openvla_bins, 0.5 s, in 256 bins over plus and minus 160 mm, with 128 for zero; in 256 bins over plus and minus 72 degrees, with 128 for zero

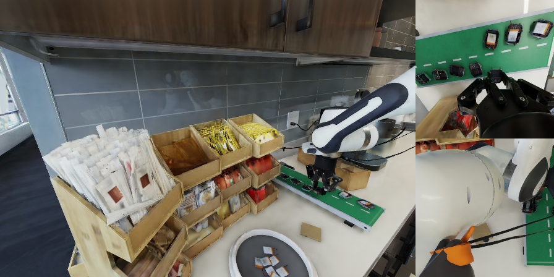R 475 218 708, 4 94 33, 36 29 -89, 36. Camera 528, -4 -95 -32

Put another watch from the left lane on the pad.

58 161 55 125 62 106 0
